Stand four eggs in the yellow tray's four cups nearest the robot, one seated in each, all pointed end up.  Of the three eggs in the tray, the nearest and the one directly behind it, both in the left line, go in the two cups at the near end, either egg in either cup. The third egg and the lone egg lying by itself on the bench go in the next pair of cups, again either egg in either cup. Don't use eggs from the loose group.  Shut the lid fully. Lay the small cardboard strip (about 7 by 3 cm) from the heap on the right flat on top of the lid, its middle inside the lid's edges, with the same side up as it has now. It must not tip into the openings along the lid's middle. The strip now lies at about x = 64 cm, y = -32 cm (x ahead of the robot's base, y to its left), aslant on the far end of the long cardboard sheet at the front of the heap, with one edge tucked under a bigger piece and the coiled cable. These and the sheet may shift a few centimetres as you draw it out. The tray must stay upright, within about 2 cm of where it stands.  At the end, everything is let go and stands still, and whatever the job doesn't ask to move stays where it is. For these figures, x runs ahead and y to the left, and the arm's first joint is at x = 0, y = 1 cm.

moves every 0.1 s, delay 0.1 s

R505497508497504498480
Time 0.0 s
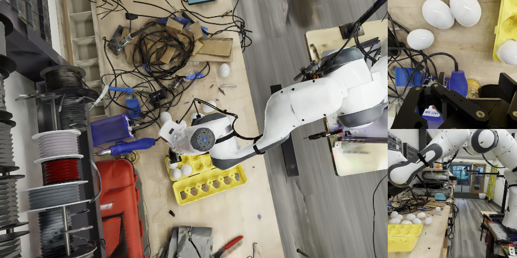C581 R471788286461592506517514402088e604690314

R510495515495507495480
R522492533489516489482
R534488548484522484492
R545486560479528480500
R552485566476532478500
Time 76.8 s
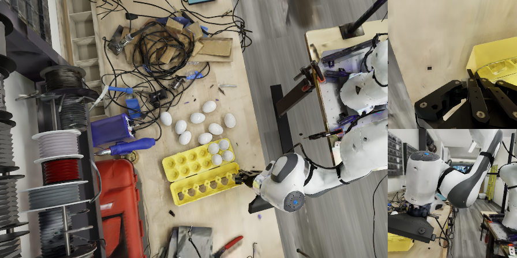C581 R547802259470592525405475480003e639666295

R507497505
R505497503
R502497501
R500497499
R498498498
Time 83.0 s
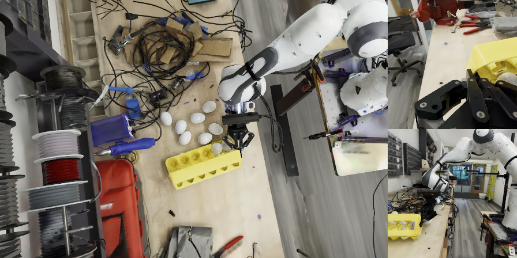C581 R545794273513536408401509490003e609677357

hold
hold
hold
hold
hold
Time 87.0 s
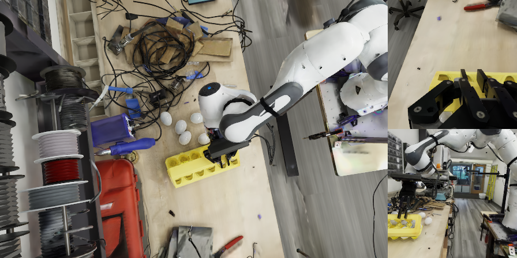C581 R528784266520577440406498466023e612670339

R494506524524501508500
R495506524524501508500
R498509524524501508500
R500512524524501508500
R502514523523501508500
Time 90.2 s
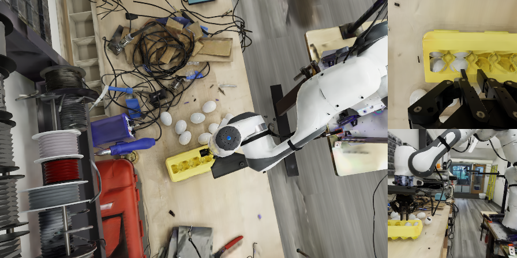C581 R520792280496600499406496466024e618667322

R501459559503488495540
R499469575503484495540
R499483585503481494533
R500494588503480493524
R502499587503480493515
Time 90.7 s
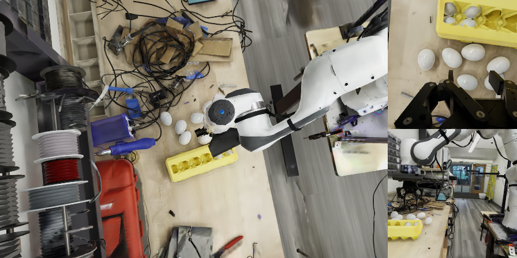C581 R516780303499600503411501454066e621663328

R502500584503479493506
R501499582503479493500
R499499581503479493500
R496499581502479493500
R494500581502479493500
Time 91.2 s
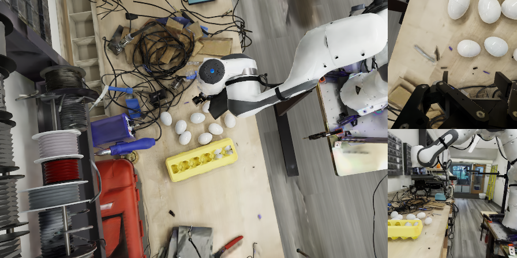C581 R514779336504600508423508436077e619663337

R492503581502479493500
R491506581502479493500
R491516578502480493500
R491526576502481493500
R491539566501484494500
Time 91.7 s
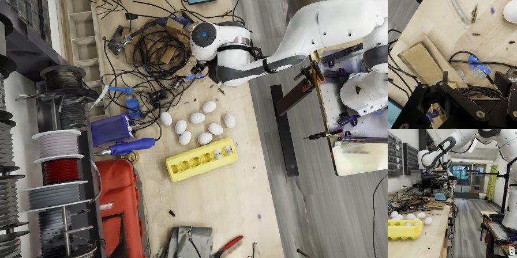C581 R511780367506599514439515422077e616666345

R491548558501486494500
R490545542500489496500
R490539531500491497500
R491525517500493498500
R493512509500495499500
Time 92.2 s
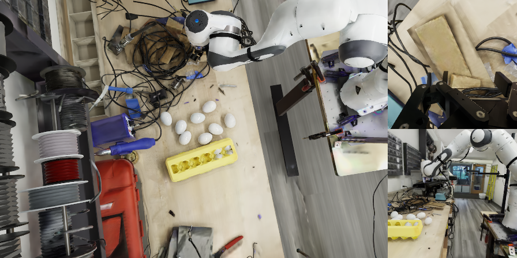C581 R509795385510598516449519416077e608676352

R495504505499496500500
R497500504499496500500
R498500503499496499500
R499501503499496499500
R500501503499497499500
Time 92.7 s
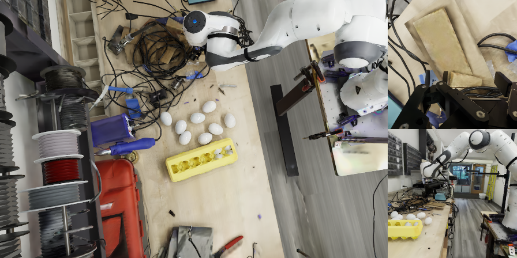C581 R508796386509598517451519415077e606678352

R501502502
R501502501
hold
hold
hold
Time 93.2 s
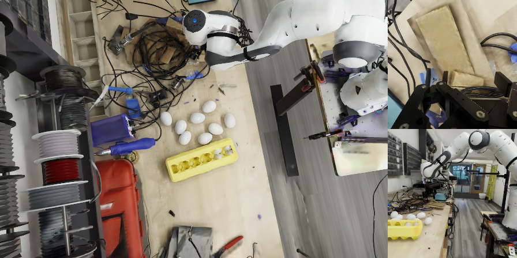C581 R508797387509598517453519414077e606679353

R500499498
R501499498
hold
hold
hold
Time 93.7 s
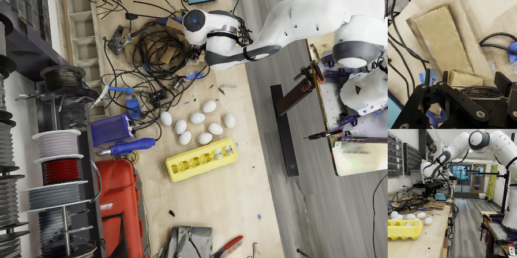C581 R507797387510598516453519414077e606680353

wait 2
R494511505
R488522509500502500500
R488528511
R489530511
R491525509
R492517506
R493511504
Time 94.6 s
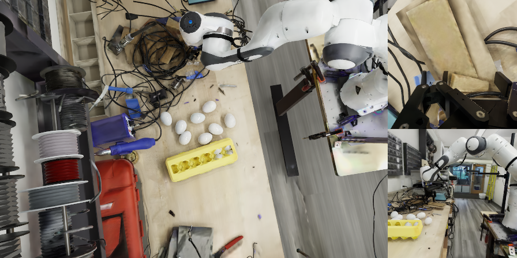C581 R506805390511598516452519415077e602685354

R495508503
R496505503
R496504503
R495503503
R495502503
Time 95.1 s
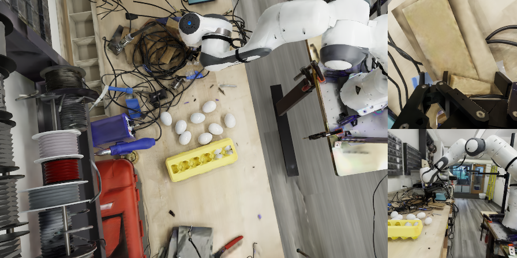C581 R506807390512598516452519415077e601687354

R495502502
R496502502
R496503502
R497502502
R499501501
hold
R500501500500500500479
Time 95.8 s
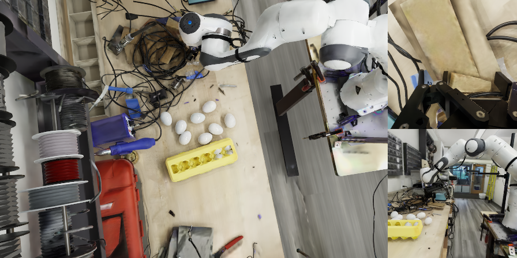C581 R504808390510598516451519415077e601688355

R500501500500500500479
R501501500501500500481
R504503500501500499490
R504503500501500499490
R504503500501500499490
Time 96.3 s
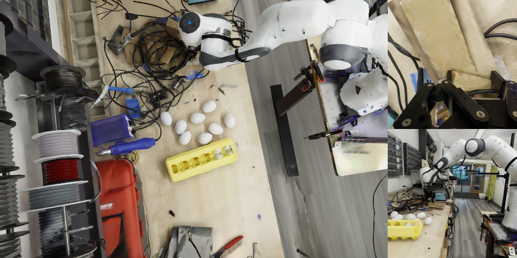C581 R504807390509598516451518415066e602687354

R504503500
R504503500
R504503500
R504503500
R504503500
R504503500
R504503500
R504503500
R504503500
R504503500
R504503500
R504503500
R507500495
R511497490
R518490483501499499490
R525484477
R528465467500497499490
R527446462500495500490
R525431453500493501490
R526423446499490501490
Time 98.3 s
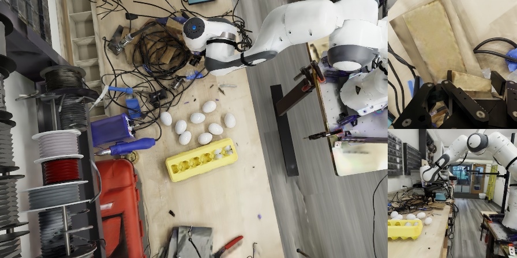C581 R508802383509598515454518413066e605681351

R527436432498486500490
R527451423498483499490
R524469418498480499490
R522481417498478499490
R518487418498478500490
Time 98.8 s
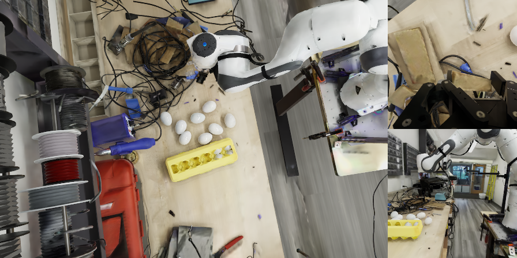C581 R512786356506599513470514406066e615667343

R514489420497477501490
R511488421497477501490
R510487422498477502490
R509486422498477502490
R509486421498477502490
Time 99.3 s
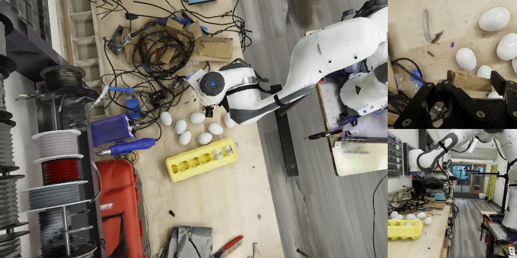C581 R515786324503600509496509401066e617665336

R508486421497477502490
R506487422497478502490
R504490423498478502490
R500494424498479502490
R496506435498483502490
